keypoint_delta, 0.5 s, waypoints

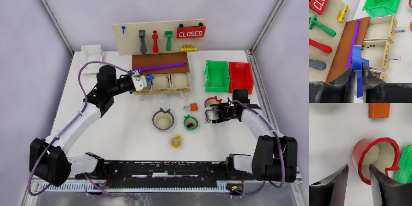R 280 896 440, -50 79 36, -10 -46 88, 36. L -56 681 504, 85 21 49, 30 57 -76, 9. Camera 957, -2 87 49, 100 3 0

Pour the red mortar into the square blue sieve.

R502466492501501500502501500 L482498541509497480513520472
